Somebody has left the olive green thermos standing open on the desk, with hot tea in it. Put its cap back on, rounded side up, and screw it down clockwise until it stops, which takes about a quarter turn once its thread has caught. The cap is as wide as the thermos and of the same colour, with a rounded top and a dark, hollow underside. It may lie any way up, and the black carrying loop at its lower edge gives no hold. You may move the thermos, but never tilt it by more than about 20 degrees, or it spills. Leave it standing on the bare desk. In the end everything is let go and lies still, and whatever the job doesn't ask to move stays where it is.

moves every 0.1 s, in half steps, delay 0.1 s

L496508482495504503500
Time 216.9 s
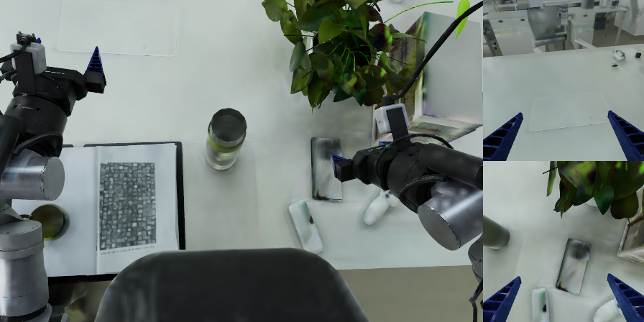C574 R578675303484583554596501526104e616634214 L440671349509524597600500490103e434670218

L490516463489506507500
L480526437480510513500
L478532421474514514500e407476451
L471536406473516516500e395464444
L472542396471520519500
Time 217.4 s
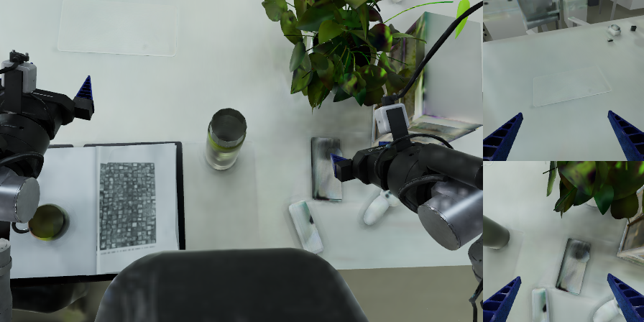C574 R578675303484583554596501526104e616634214 L435678335515540590598506481103e421667210

L468540394469520519500
L466538395469520519500
L466538397471522517500
L466540395471522515500
L464542395471524515500
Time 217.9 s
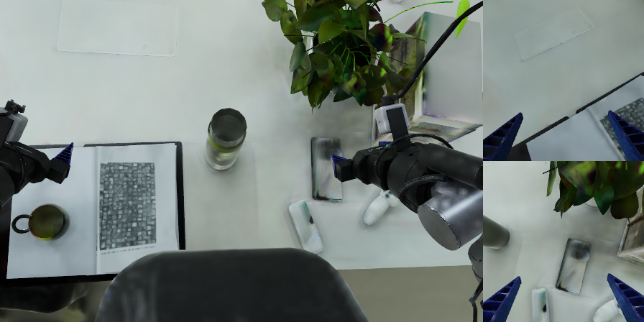C574 R578675303484583554596501526104e616634214 L428689307523566571590512459103e402654196

L466544395470524513500
L464546395470524513500
L466550395470526511500
L468550405472522511500
L470548414475520508500
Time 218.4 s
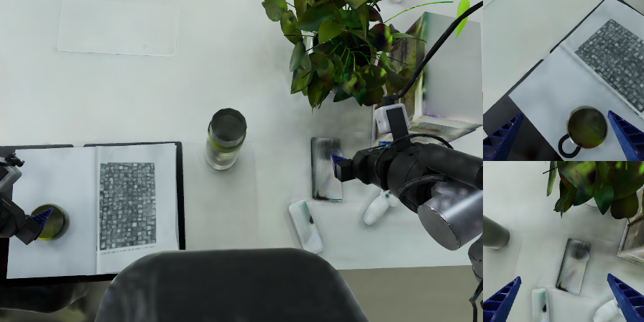C574 R578675303484583554596501526104e616634214 L421700280529585545576508436103e392639186

L481540435480516504500
L484536448484512504500
L492524465488510503500
L493516477492506502500
L498508490
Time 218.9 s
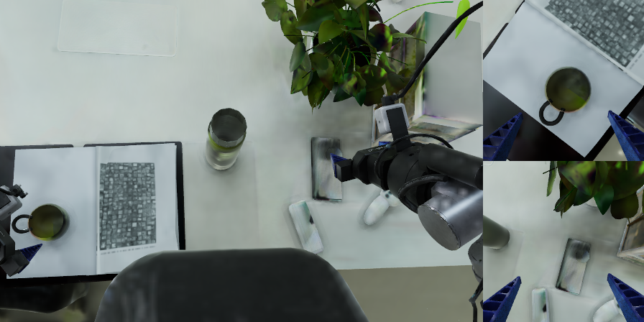C574 R578675303484583554596501526104e616634214 L417708267530591528567501426103e389634184

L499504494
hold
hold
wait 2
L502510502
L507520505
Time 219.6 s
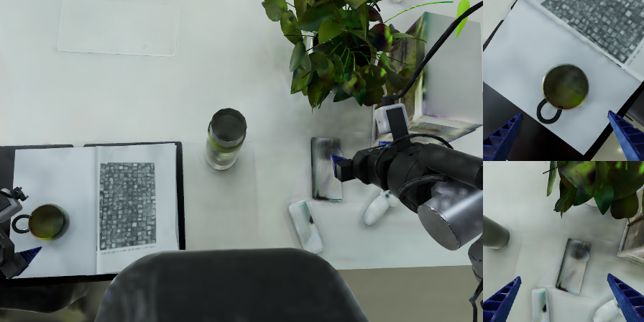C574 R578675303484583554596501526104e616634214 L417710266531591527567500425103e389634184

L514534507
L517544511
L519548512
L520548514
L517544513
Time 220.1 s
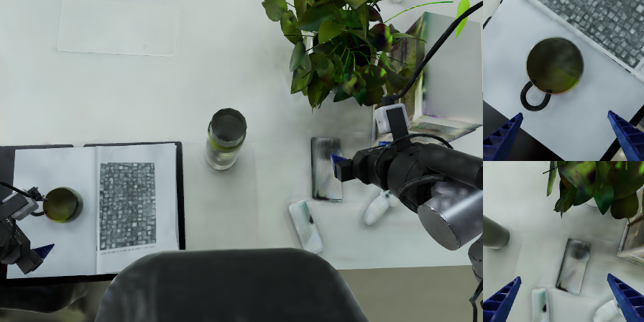C574 R578675303484583554596501526104e616634214 L420719268530591527567500425103e392640187

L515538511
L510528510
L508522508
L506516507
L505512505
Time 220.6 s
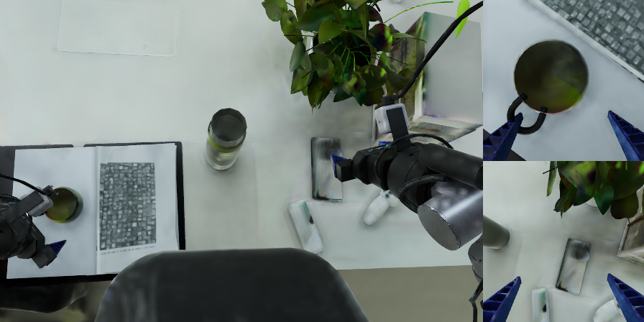C574 R578675303484583554596501526104e616634214 L423727270531591527567500425103e395645190

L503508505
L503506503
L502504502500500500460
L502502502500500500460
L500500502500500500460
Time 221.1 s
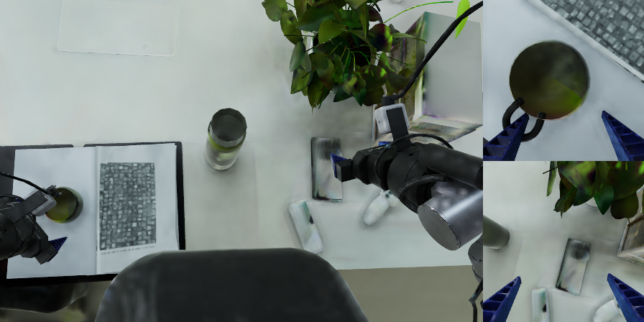C574 R578675303484583554596501526104e616634214 L423729270531591527567500425079e395646190

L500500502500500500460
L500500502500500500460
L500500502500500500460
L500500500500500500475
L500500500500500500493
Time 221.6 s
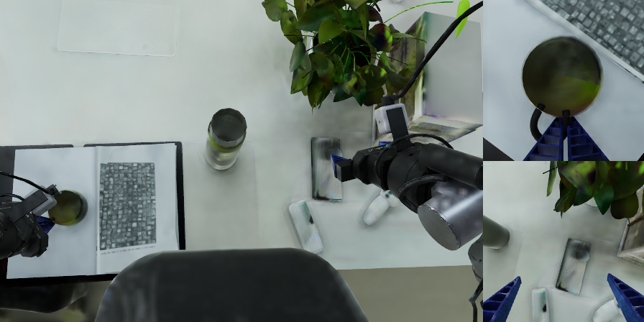C574 R578675303484583554596501526104e616634214 L423729271531591527567500425003e395646191

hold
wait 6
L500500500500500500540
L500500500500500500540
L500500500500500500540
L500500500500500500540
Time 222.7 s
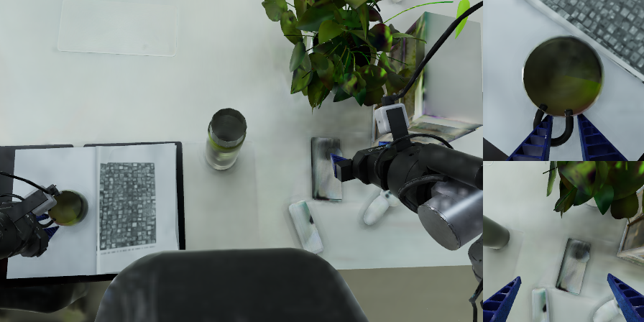C574 R578675303484583554596501526104e616634214 L423729271531591527567500425038e395646191

L500500500500500500540
L500500500500500500540
L500500500500500500526
L500500500500500500512
hold
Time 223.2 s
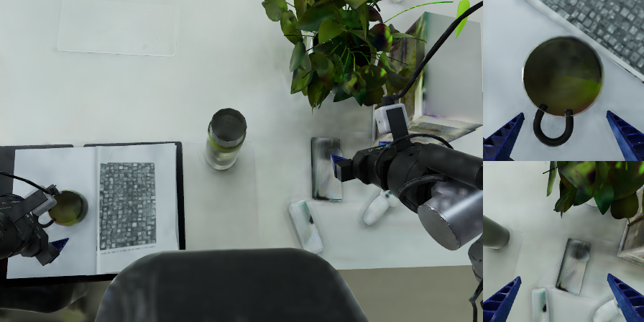C574 R578675303484583554596501526104e616634214 L423729271531591527567500425101e395646191

hold
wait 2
L505500505502496500500
L511498512503492497500
L523494519505488495500
L526494525507484494500
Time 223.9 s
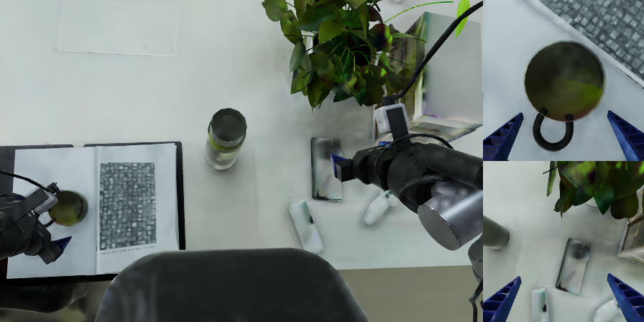C574 R578675303484583554596501526104e616634214 L425729272530591529570500429102e397647190

L529492528509484494500
L529494528507484494500
L526494523505488495500
L521494520505490497500
L513496513505494497500
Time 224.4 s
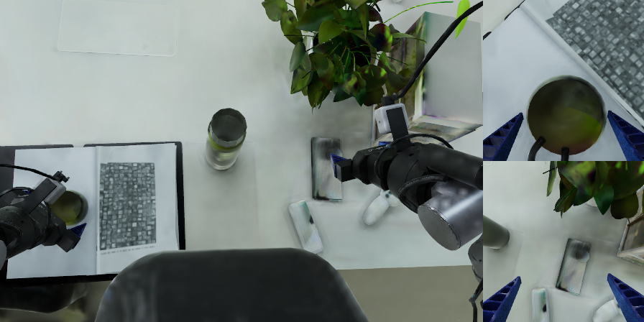C574 R578675303484583554596501526104e616634214 L431728278529588538579500439102e402652189

L510496510503496497500
L503498503
hold
hold
hold
